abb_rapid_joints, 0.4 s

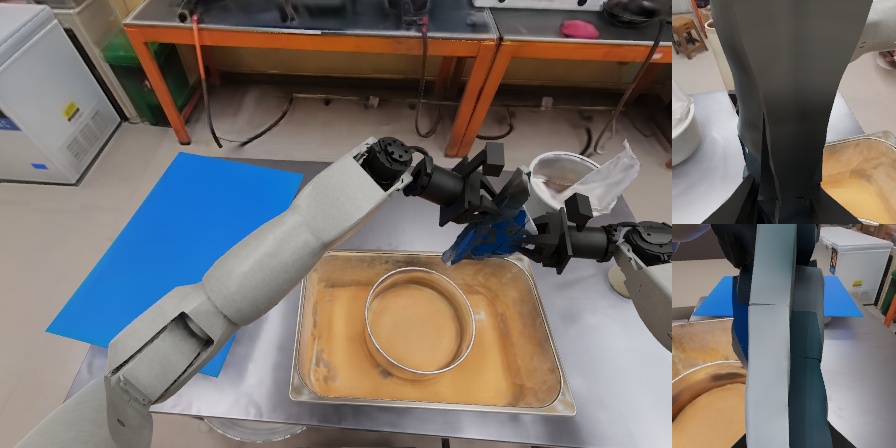R joints 5 -43 0 101 -31 -7 70, 494 -255 310, 24 95 -21, 97 -25 -1, 16. L joints 39 18 -51 -95 21 26 57, 495 -210 389, -19 -92 -34, -97 22 -5, 24. Torso joints -106. Base. Head 0 55. Camera 161 59 832, 57 0 -82, 0 -100 -1
T_ROB_R: MoveAbsJ [5.4,-42.8,-0.3,100.6,-30.9,-7.1,69.7], vmax, fine, tool0;
T_ROB_R: g_MoveTo 15.9;
T_ROB_L: MoveAbsJ [38.6,17.8,-50.7,-94.9,21.4,25.5,56.9], vmax, fine, tool0;
T_ROB_L: g_MoveTo 24.3;
Set_torso [-106.3];
Set_base [0.0,0.0,0.0];
Set_head [0.0,55.5];

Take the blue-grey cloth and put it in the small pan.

T_ROB_R: g_MoveTo 0.0;
T_ROB_L: g_MoveTo 0.0;
Set_base [1.9,19.3,1.4];
